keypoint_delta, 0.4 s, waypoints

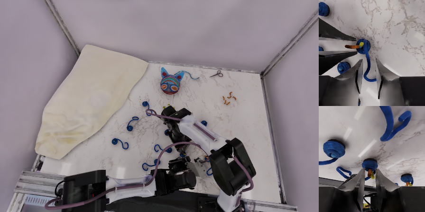R 112 827 173, 6 99 -13, 89 1 46, 18. L 108 825 120, 51 64 58, 45 38 -81, 22. Camera 864, 1 90 44, 100 -1 0

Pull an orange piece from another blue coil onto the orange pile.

R500500500504500502496500498 L500500500491491518511508482
